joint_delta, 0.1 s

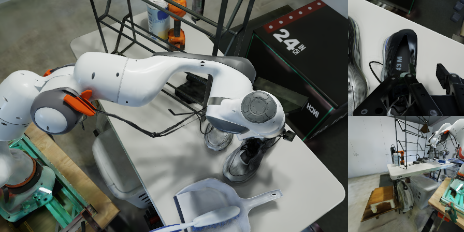R joints -25 47 -34 -64 50 125 107, 646 -572 179, 50 -12 -86, 6 -98 17, 38. Camera 134 -605 947, 37 34 -86, 68 -74 0

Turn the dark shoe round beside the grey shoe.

R497506502506503503503499
